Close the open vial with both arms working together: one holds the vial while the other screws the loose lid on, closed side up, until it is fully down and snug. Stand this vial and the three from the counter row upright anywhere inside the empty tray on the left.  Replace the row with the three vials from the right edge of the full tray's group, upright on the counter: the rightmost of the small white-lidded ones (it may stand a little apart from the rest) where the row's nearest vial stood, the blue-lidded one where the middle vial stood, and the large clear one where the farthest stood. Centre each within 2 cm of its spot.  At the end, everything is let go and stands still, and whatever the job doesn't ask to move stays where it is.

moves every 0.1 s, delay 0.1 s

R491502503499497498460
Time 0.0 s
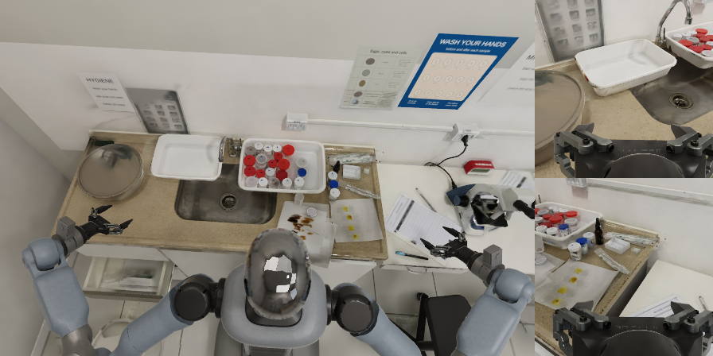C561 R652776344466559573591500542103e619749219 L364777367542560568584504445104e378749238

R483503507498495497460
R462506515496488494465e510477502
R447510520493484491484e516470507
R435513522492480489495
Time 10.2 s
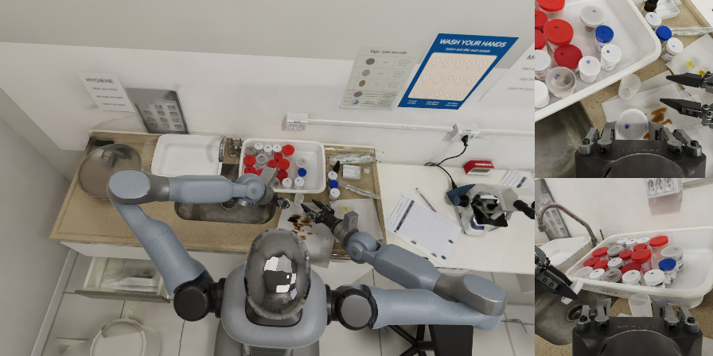C561 R542794383454543577589519542057e641720277 L518789377540590519576478439043e402691346

R496535498505503487500 L499500502
R494528498500500497500
R502516503
R502506502
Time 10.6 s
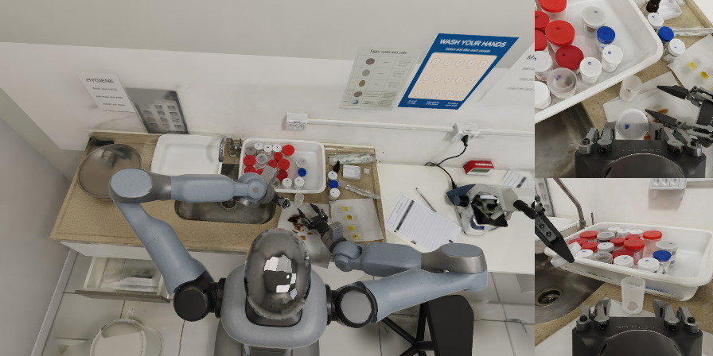C561 R541805383461545580591506541057e639719295 L518789378540589519576478439043e403691346

R502501501
R502500501
R502500501
R502500501
R502500501
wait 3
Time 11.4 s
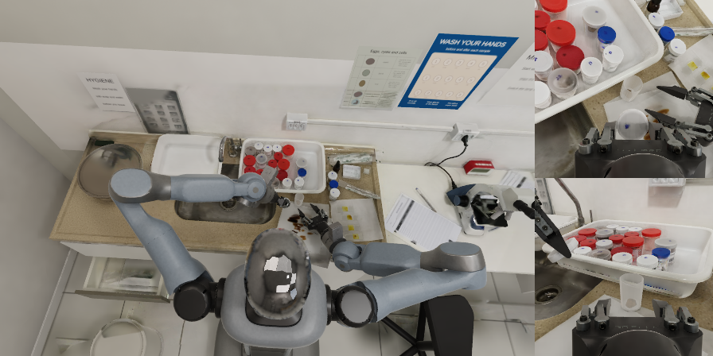C561 R541805383461545581591506541057e638719298 L518789378540590519577479439043e403691346

hold
R497504506
R495508511
R489516521
R486522530
R488518527
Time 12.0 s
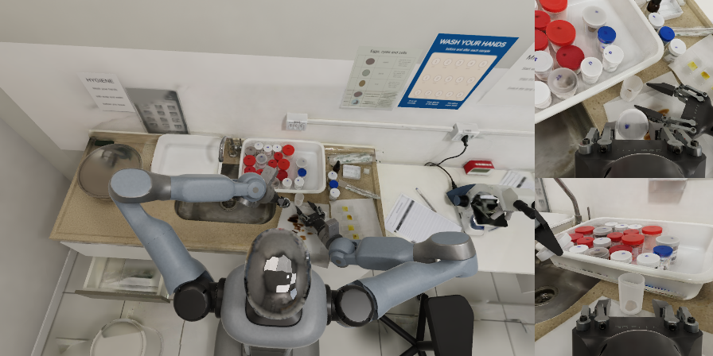C561 R537811391461545581591506541057e635721307 L518789378540590519577479439043e403691346

R492513520
R495508511
R497503505
R499501502501500500461
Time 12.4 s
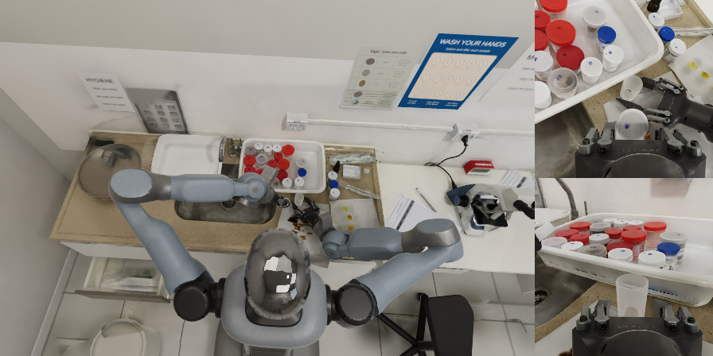C561 R536814397461545581591506540057e631723315 L518789378540590519577479439043e403691346

R498500501501500500461
R498501500500500500472
R498501500500500500482
R498500495500500500482
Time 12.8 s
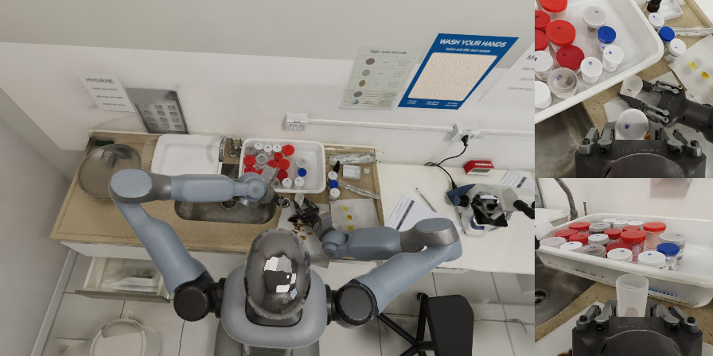C561 R535814397462544581591505540037e631723316 L518789378540590519577478439043e403691346

R498498490499500500482
R497493483
R498488481
R491485482502489494490
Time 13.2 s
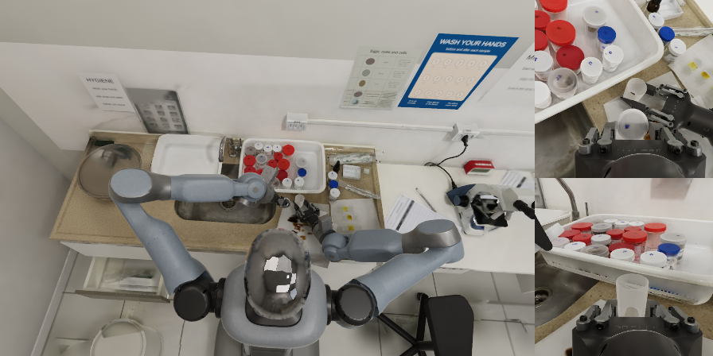C561 R535812392462544581592505540037e632721313 L518789378540590519577478439043e403691346

R485483484504479487490
R484485490506475483490
R483489492507472482490
R485492494506472482490
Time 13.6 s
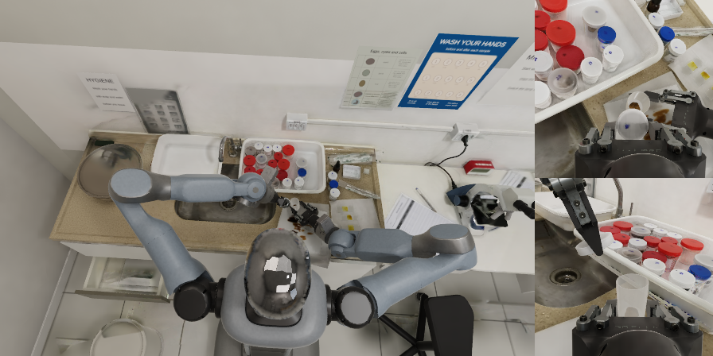C561 R526806386445549567569482570037e634713308 L518789378540590519577478439043e403691346

R488492497507473481490
R489493499506479485490
R493495500504485489490
R497499498502492494490
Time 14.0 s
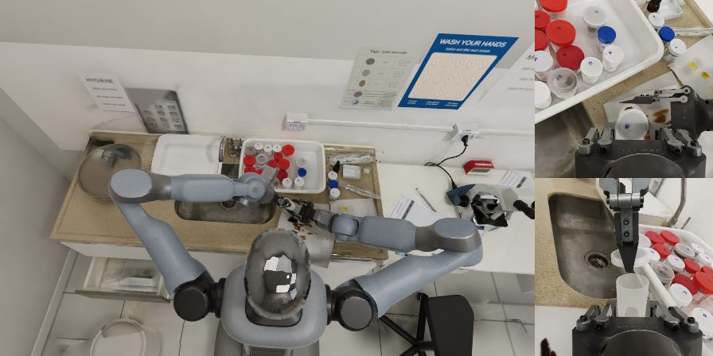C561 R521804385437558552537464585037e632705309 L518789378540590519577478439043e403691346

hold
R500502499
hold
hold
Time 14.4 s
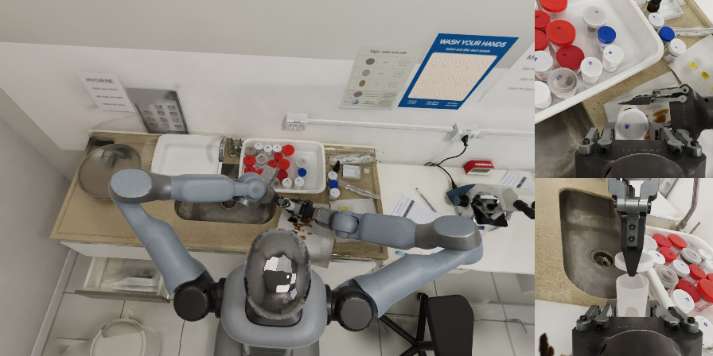C561 R521803385437558551535463586037e631703309 L518789378540590519577478439043e404691347

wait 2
L502505501
L504510502
L506514501
L507515501
L505512501
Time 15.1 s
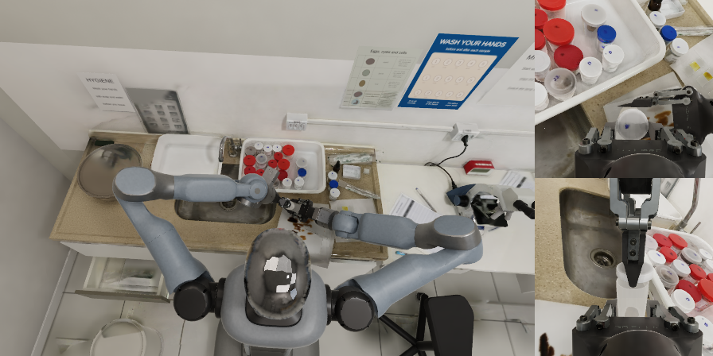C561 R521803385437559551535463586037e631703310 L520793379540589520577479439043e406692348

L503508500
L503503500508515503490
L502501499516531507490
L501500498517536508490
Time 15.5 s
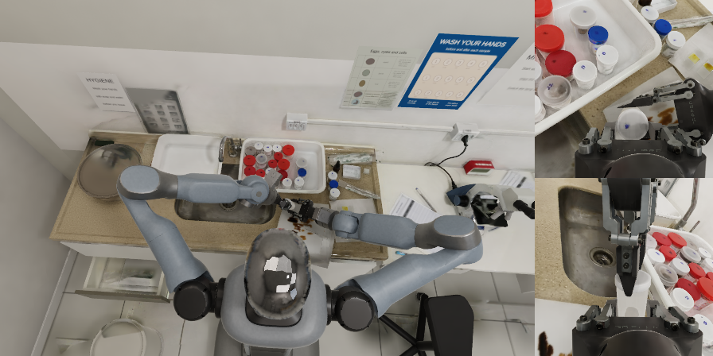C561 R521804385438559552536462586037e631703310 L521795380540589521561491422043e408692349

L501500498516536509490e511477496
L501500498516536509490e516469495
L501498499518537509490
L502498499517536508490
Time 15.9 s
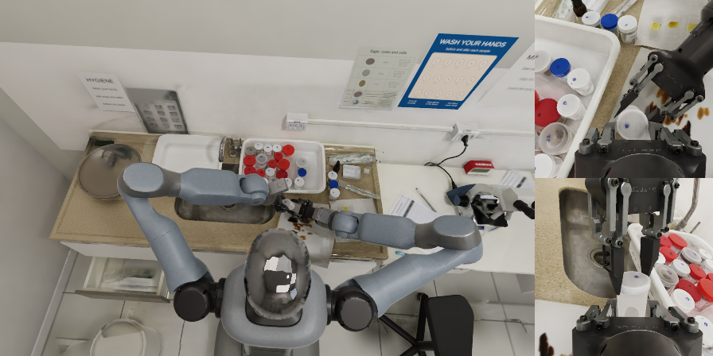C561 R521803385437558551535463586037e631703310 L521795381540589522510520402043e412684348

L502499499517536508490e522467492
L502499499517536508490e526464490
L502497499517536509490
L502498498517536509490
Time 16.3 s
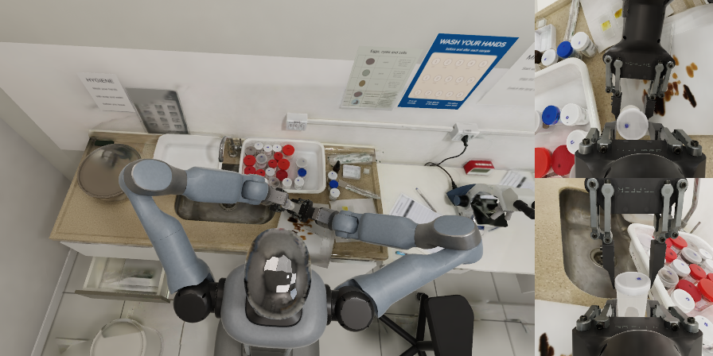C561 R521803385437558551535463586037e631703310 L522795381541588523455541420043e420674345

L502498499517537508490
L503498499517537508490
L503498499517536508490
L502499498518536508490e507494497
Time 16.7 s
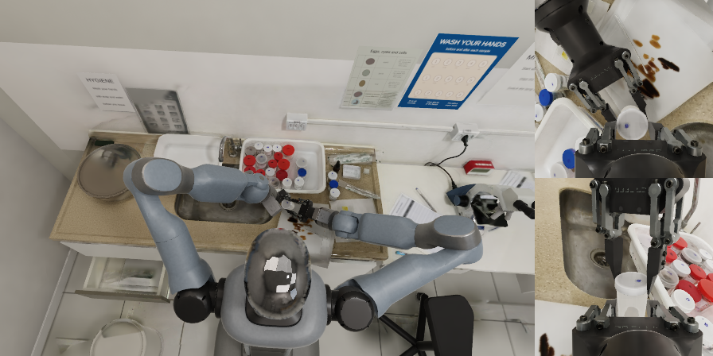C561 R521803385437558551535463586038e631703310 L524794380542588523418547469043e426667342

L502499498518537508490e503498499
L503499497517537508490
L503499497516536508490
L503499497517536509490
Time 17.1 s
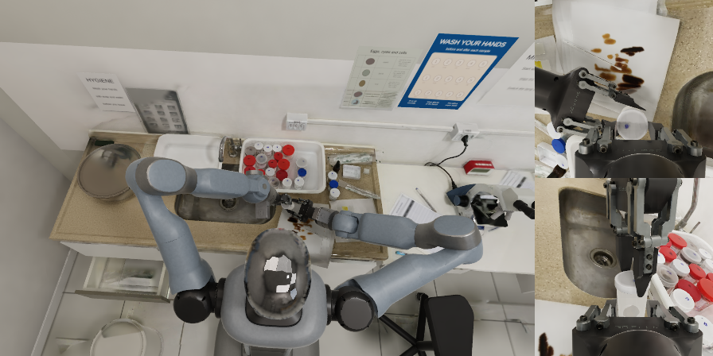C561 R521803385437559551536463586038e631703310 L524794379543587523412536529043e428665341

L503499498517537509490e498503502
L503499497517537508490e491508504
L504500497516536507490
L505499496516536508490
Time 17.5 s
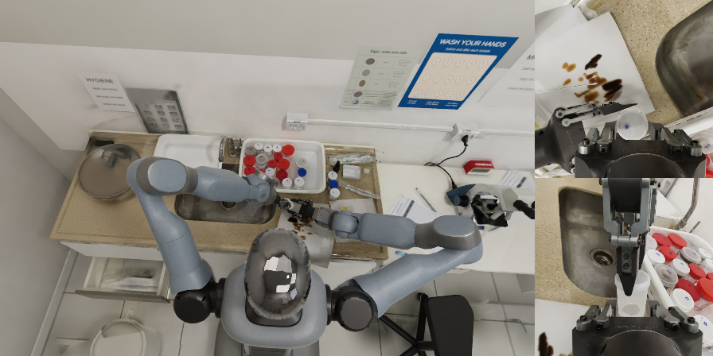C561 R521804385438559552536463586037e631703310 L523795378544587522439510579043e429664341

L505499496516537508490
L504499496509521504490e495504502
L504498496502505500490e491507504
L504499496
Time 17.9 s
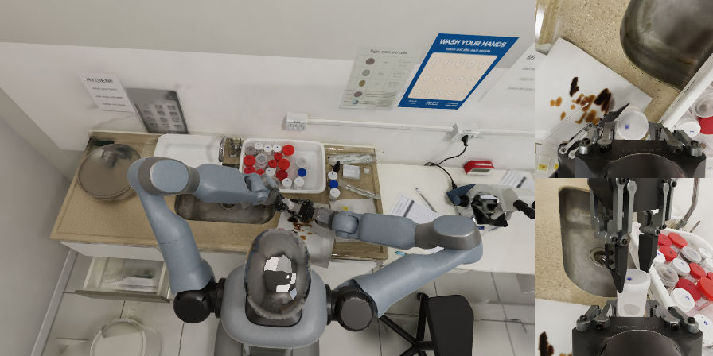C561 R521804385438559551535463586036e631703310 L523795378544587521466494594043e430664341

L504499497
L505499497
L505499497
L504499497
L504498497
L504499497
L504499497
L504499497
L504499498
L504499498
R500499500500500501520 L504498497
R500499500500500501520 L504498498
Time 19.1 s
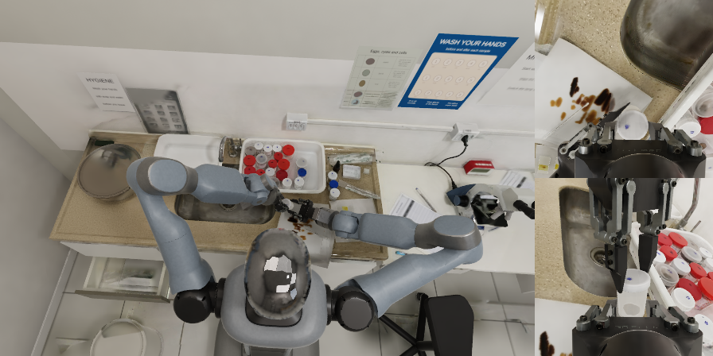C561 R521804385437559551535463586039e631703310 L524795377544587521467494594043e429665341

R501499500500500500516 L502499498
R503500502500501499505 L496502501
R507496498 L492495499e487503498
R510492494 L489487498e481500492
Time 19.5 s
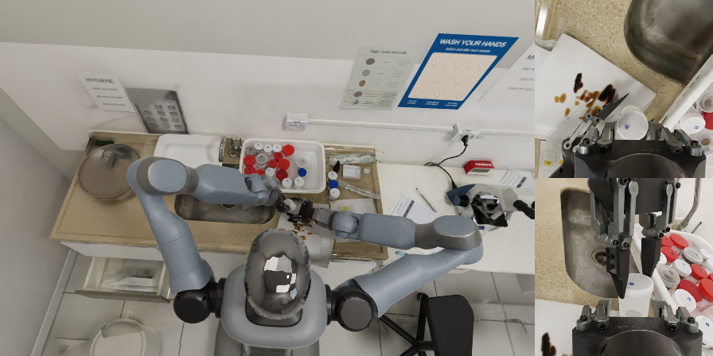C561 R521802384437558551535463586055e633703305 L524794376544587520467494594043e426664339

R525485488497504500495 L476476498499501502490
R538479485495507500495 L461470498499502504490
R547480496491516501500 L445480508498502507490
R551485507486524501500 L436494511497504509490
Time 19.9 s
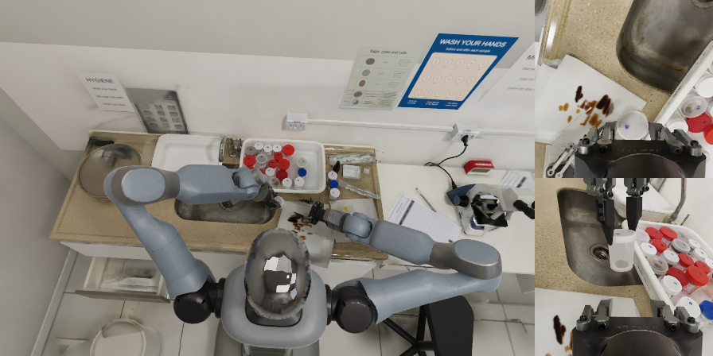C561 R537797380444563553546471584051e639706287 L509785375540590516472495596043e416661331

R552487512485526501500 L433498517497503509490
R552488514485525500500 L434497517497503509490e494488479
R553488516485526500500 L434496518497503510490e504485481
R555488518485527500500 L432496519498504511490
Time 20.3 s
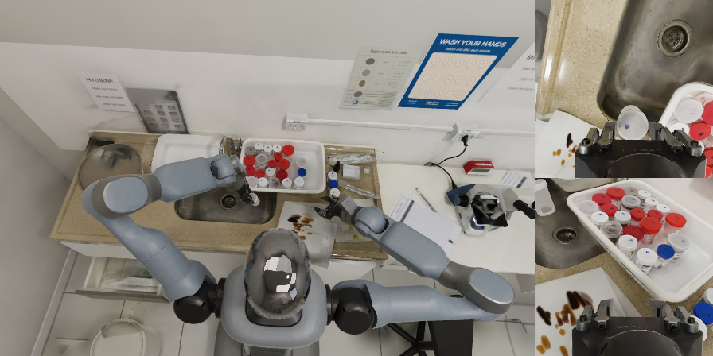C561 R559794384464577553576490565051e641710275 L481785380527596509480497598043e409659323

R553491517486525500500 L433496519498504509490
R551493518487524499500 L433497517497503509490
R537501515491516498500e487452522 L434497523497503509490e509495501
R522507513495508498500e487462521 L437497528498503509490e513497508
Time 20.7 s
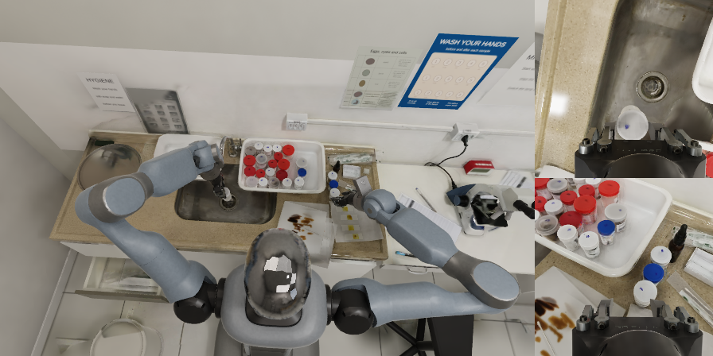C561 R577792389480586547592500539051e639701278 L454784387514599502488499599043e410658322

R511507505497504499500 L444499542499502509490
R506503502 L453502551498502507490
R502502500e492480505 L469503562499501505490
R502501500e489474507 L480503569500500504490
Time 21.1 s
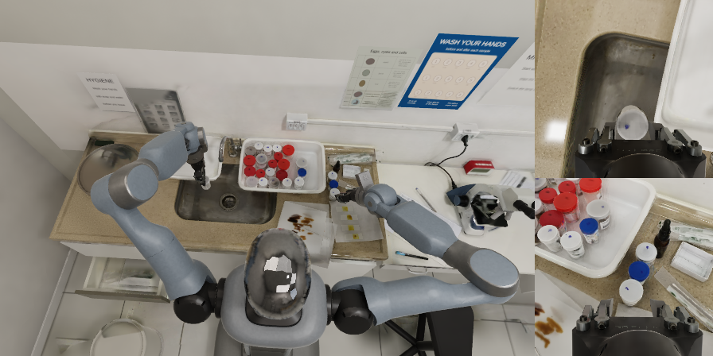C561 R579794390481587546593501536051e636692283 L435785405504600498492502600043e417662332

R503500500 L494503569
R502501500 L500502567
R502500501e487475507 L502501549
R502499501e482467509 L500499533
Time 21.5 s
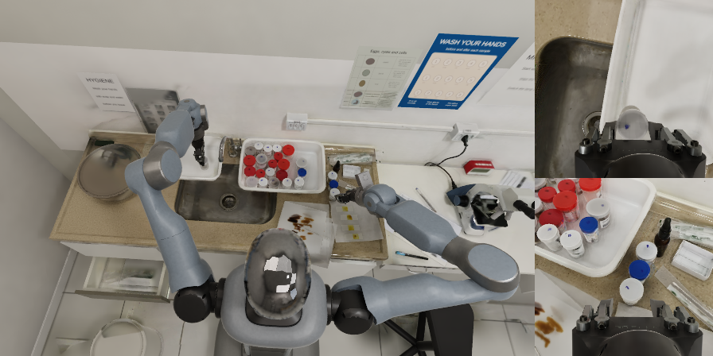C561 R579794390481587545593501536051e634687284 L434787428502600498493502600043e425674347

R504499500 L499498516
L500499506
hold
hold
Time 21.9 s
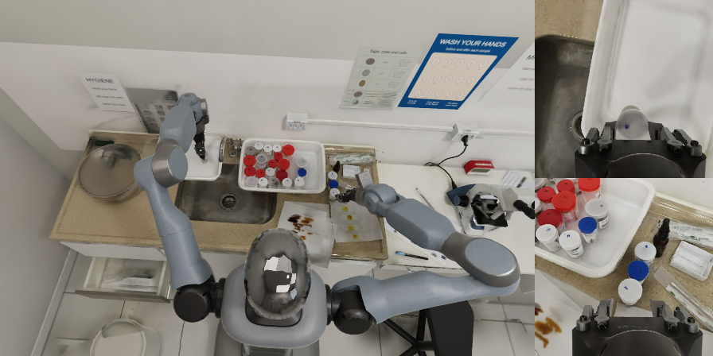C561 R580794390482587545593501536051e631682286 L434787432502600499492501600043e427677351

hold
hold
hold
hold
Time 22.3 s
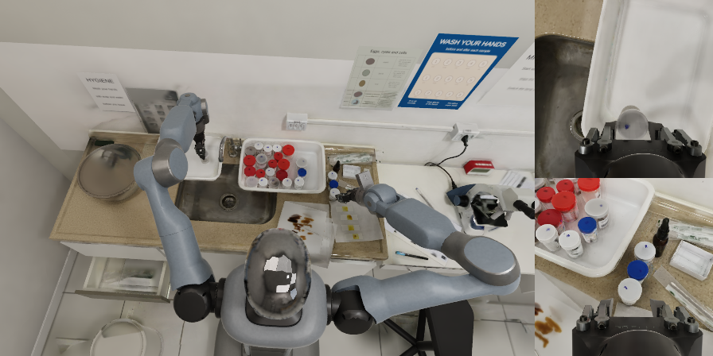C561 R580794390482587545593501536051e630681287 L434787432502600499492501600043e427678351

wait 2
R498506503 L501508501
R497512506 L501516501
R495523512e489495531 L500531499
R494531518e487498541 L500540498
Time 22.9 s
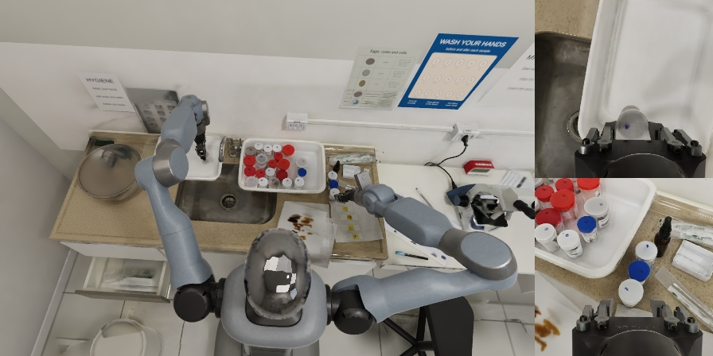C561 R578798394482587546594501535051e629681292 L434793434502600500492500600043e427680352

R495528513 L499536496
R497520509 L500524497
R498510506 L500514499
R499505504 L500510499
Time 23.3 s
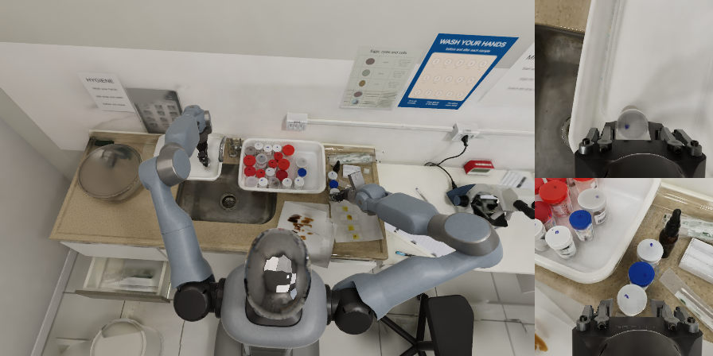C561 R577807397482587545593501536051e626681302 L434804433502600499492501600043e427685355

R499502502500500500471 L500506499500500499514
R499500502500500500471 L500503499500500499514
R499500501500500500481 L499501499500500500511
R499500501500500500482
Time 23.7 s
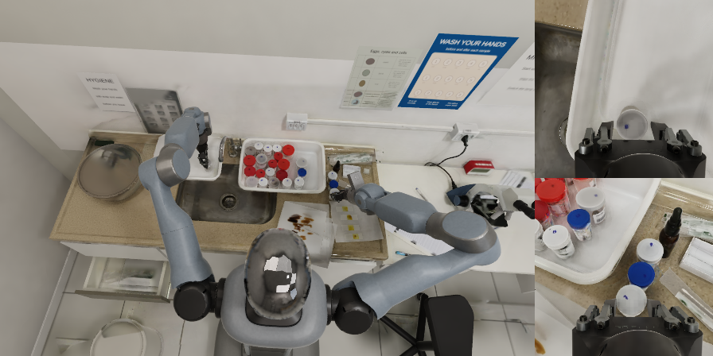C561 R577808398482587545594501535041e625681303 L434805433503600499492501600055e427685355

R499491500500500500482 L500492499500499499500
R500482500500499500482 L500483500500497497500
R499465500 L500468495500488491500
R500454499 L500458490500481486500
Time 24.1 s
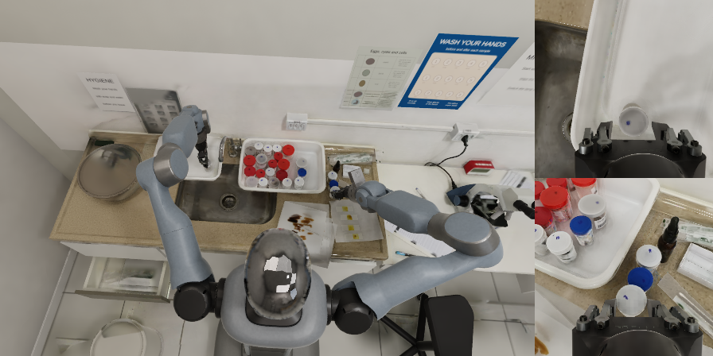C561 R577800398482588544593501536041e625678300 L436799431509600499485502599055e422682351

R482452501501490500490 L498466482499473484500
R466458499501480500490 L502481473498467483500
R454476500501472500490e477476513 L502492466496465483500
R448491501501467500490e472480529 L504494465496465482500
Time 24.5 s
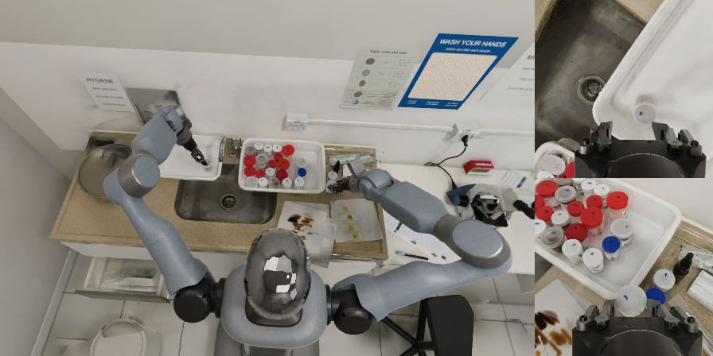C561 R563784398470587539580501560041e621672298 L436787424532594508442513581055e405677337

R448502498500466499490 L505495465496465483500
R447501500500467500490 L505496464495466483500e464494451
R447500501500467500490 L508496464494467483500e475490453
R448500502500467500490 L506497465493466485500
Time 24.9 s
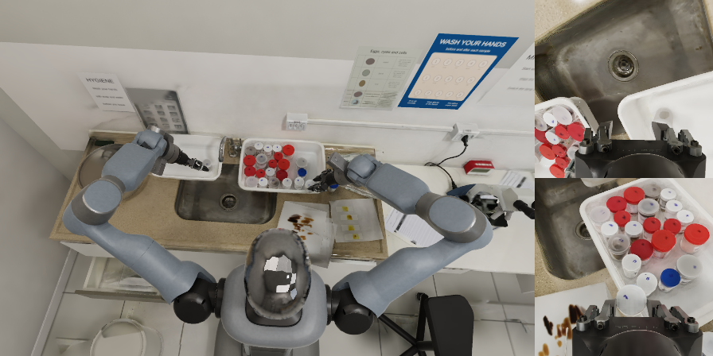C561 R540784396455587519540501591041e611668312 L437784414547585525415535539055e389675318

R461500502500476500490 L513498465491466485500
R474500503501485500490e487507521 L520497466490467485500
R489500502501493500490e497506509 L529497470486468486500e514474481
R496500501 L536499472483469486500e523470495
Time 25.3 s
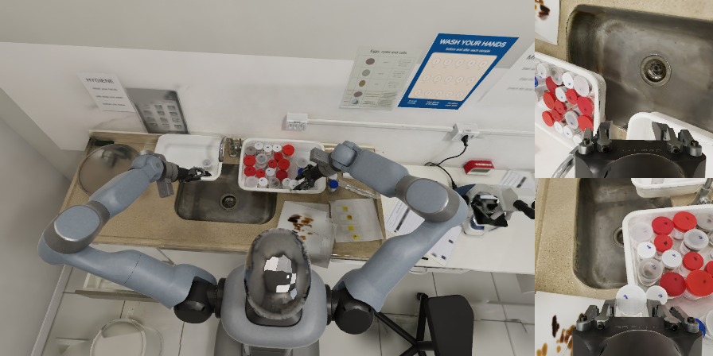C561 R527784397452587507516501599041e603669322 L444781404549578538419557486055e386670306

L548501480479475489500
L558503485474480489500
L565501495474485490500
L563502499474487491500e526504545
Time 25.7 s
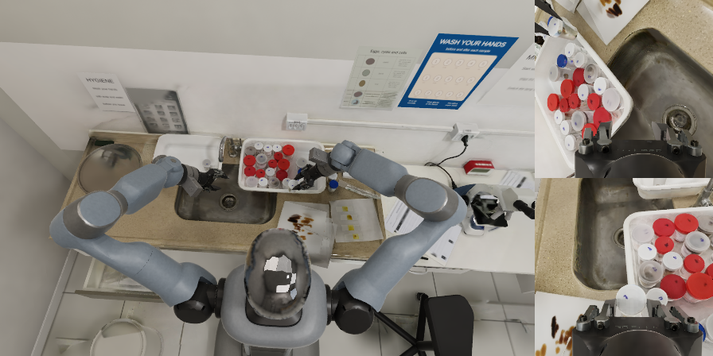C561 R527784397452587507516501599041e603670322 L467781399552582526442556440055e399662315

L564502501474488491500e519514544
L565500503474488489500
L565500504474488490500
L563501505474487491500
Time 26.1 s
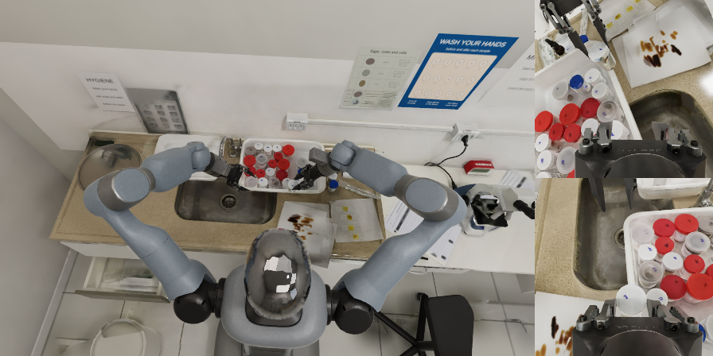C561 R527784397452587507516501599041e603670322 L494781398561579504464532413055e410667332

L560500504476488491500e516528537
L555501504478489491500e511532533
L540500503484492493500
L525501503490495497500
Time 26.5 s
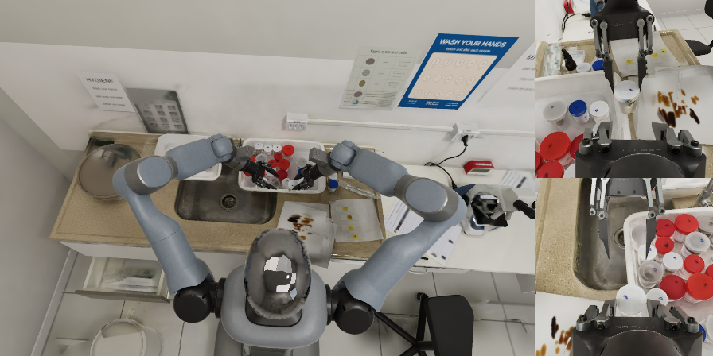C561 R527784397452587507516501599041e603670322 L517782398571570490481505402055e417675345

L511500503496497499500
L503500501
hold
hold
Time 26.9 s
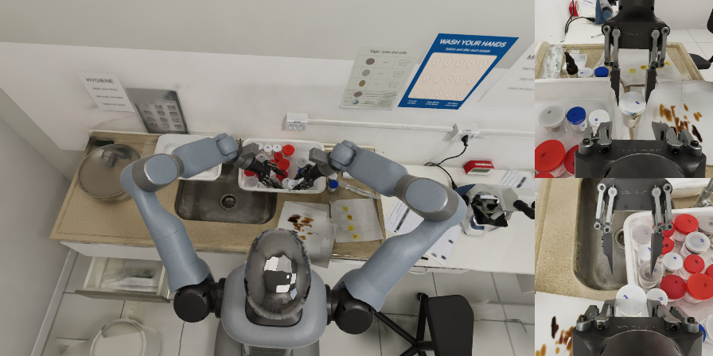C561 R527784397452587507516501599041e603670322 L519782399572569489483502401055e420677348

hold
L504505500
L508509499
L518519495
L525525494
L521521493
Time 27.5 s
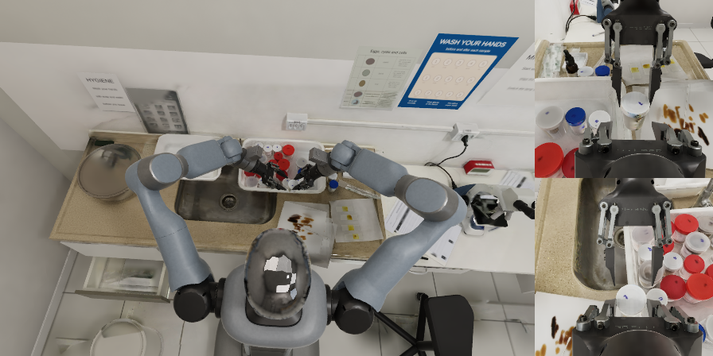C561 R527784397452587507516501599041e603670322 L526789398572569490484502401055e423679350

L514514496
L509507500
L506504500e499507504
L503501501500500499460e496506502
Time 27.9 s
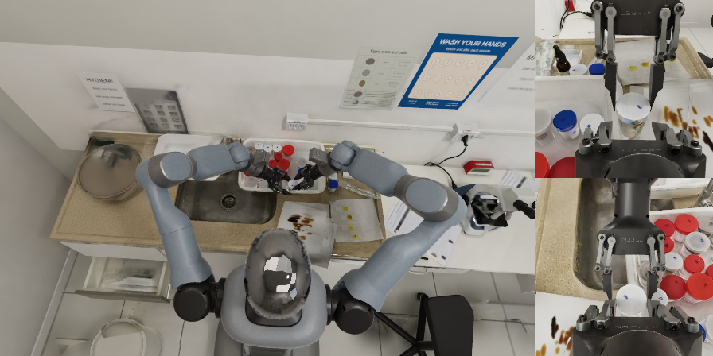C561 R527784397452587507516501599041e603670322 L530793396571569489483502401055e426682353

L501500501500500499460
L500500501500500500471
L500500501500500500482
R500500501500500500514 L500500501500500500482
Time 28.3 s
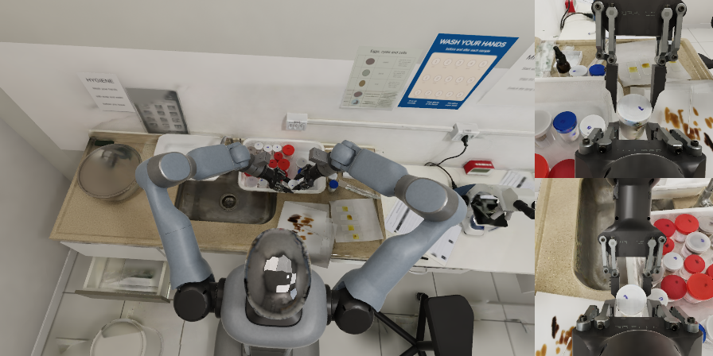C561 R527784397452587507516501599041e603670322 L530793396572569489483502401035e425683354

R500500501500500500510 L500500501500500500482
R500500500500500500507
hold
R505493499500502500500 L491501500
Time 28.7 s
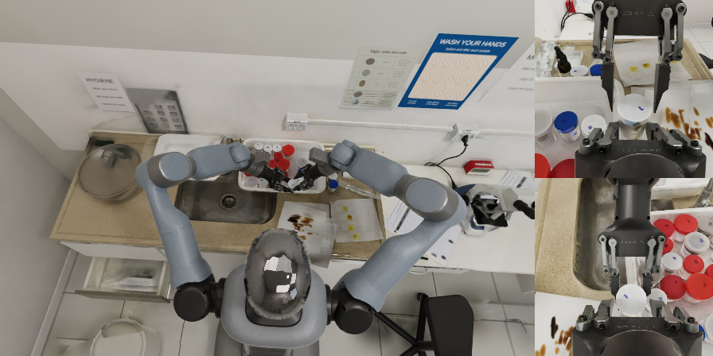C561 R527784397451587507516501599050e604669321 L530793397572569489483502401035e424683353

R510487499500503500500 L482500501
R516495503500517500500 L460500502500497500490
R518506507499530500500 L444499502500495500490
R518514502498532500500 L433499500500488501490e442499467
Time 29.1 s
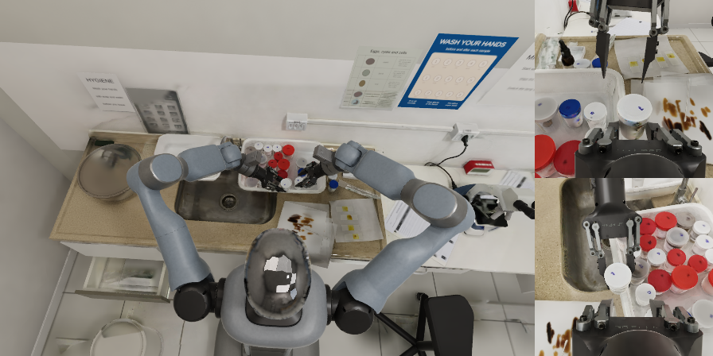C561 R533782400454587520540500592050e607669317 L515792398572568492487502401035e414683347

R516516503499531499500 L433498498500482500490e435500456
R516518503499532499500 L437497493499480499490
R514519504499532500500 L440498492499480500490
R507519503498521500500 L458497493500486500490
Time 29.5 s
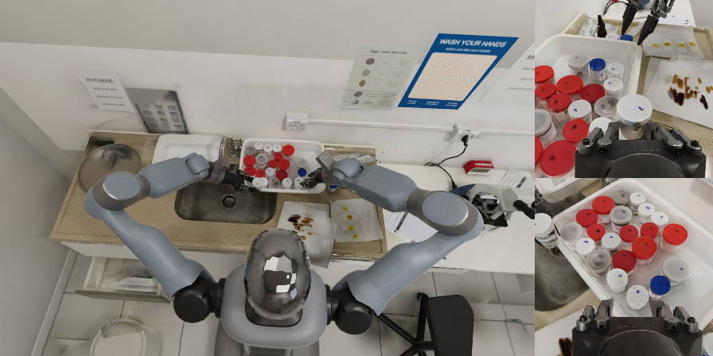C561 R542788405470587539579500561050e610670315 L487791399571569513516503401035e393683332

R501519503499511500500 L475498494500492499490e475507473
R499511504500505500500e490498510 L490498497500497499490e486507486
R499505499e493496504 L497500499
hold
